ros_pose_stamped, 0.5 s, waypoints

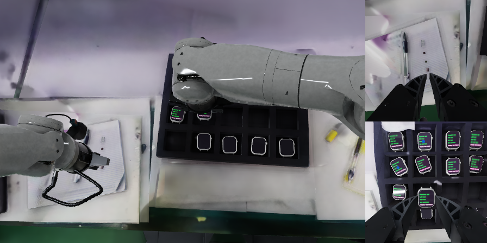R 370 57 63, 1 -1 -100, -5 -100 1, 37. L 234 341 60, 0 0 -100, -9 -100 0, 16. Camera 137 -2 846, 26 14 -96, 3 -99 -14
right_pose: {position: {x: 0.3701, y: 0.0565, z: 0.0632}, orientation: {x: 1.000, y: -0.023, z: 0.006, w: 0.004}}
right_gripper: {position: 0.0368}
left_pose: {position: {x: 0.2341, y: 0.3407, z: 0.0601}, orientation: {x: 0.999, y: -0.046, z: 0.000, w: 0.001}}
left_gripper: {position: 0.0165}

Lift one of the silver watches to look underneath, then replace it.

right_pose: {position: {x: 0.3678, y: 0.0618, z: 0.0566}, orientation: {x: 1.000, y: -0.025, z: 0.002, w: 0.000}}
right_gripper: {position: 0.0296}
left_pose: {position: {x: 0.2343, y: 0.3407, z: 0.0601}, orientation: {x: 0.999, y: -0.045, z: 0.000, w: 0.002}}
left_gripper: {position: 0.0175}
